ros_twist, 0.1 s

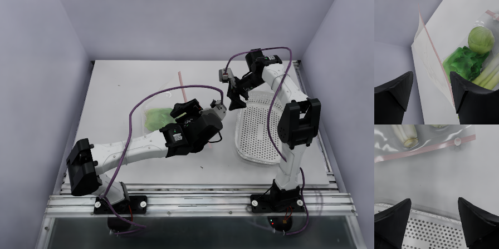R 394 -136 155, -2 69 -73, 100 0 -2, 69. L 270 58 270, 95 2 -31, -24 -60 -77, 55. Camera -196 51 972, 50 -1 -86, -1 -100 0

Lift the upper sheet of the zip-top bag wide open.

right_twist: {linear: {x: 0.000, y: 0.000, z: 0.000}, angular: {x: 0.00, y: 0.00, z: 0.00}}
right_gripper: {position: 0.070}
left_twist: {linear: {x: 0.000, y: 0.145, z: 0.091}, angular: {x: -0.49, y: 0.15, z: 0.22}}
left_gripper: {position: 0.056}
